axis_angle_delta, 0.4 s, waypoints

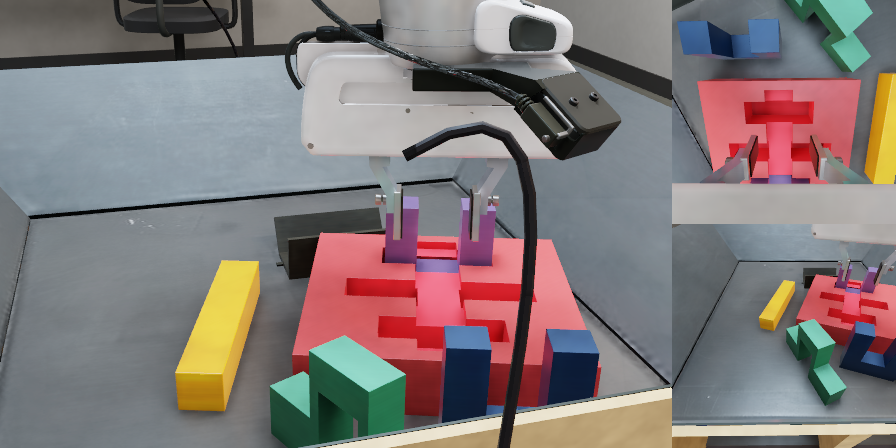R 654 -176 138, 1 -3 -100, -94 34 -2, 51. Camera 430 -727 390, 23 89 -39, 97 -25 0

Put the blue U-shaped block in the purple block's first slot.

position: -1.6 -10.2 -1.5; rotation: 0.77 0.26 0.58 2.0; gripper: 5.2
